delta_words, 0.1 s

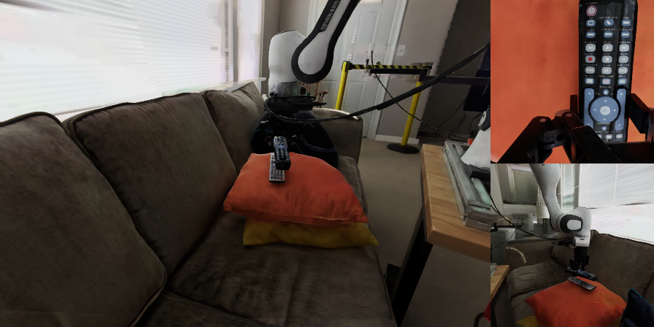R 123 267 756, 5 100 -1, -100 5 6, 49. Camera 537, 1 39 92, 100 -1 0

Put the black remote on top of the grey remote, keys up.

R left 6 down 16 away 2 tipnear 1 cw 2 tipright 1 close 40
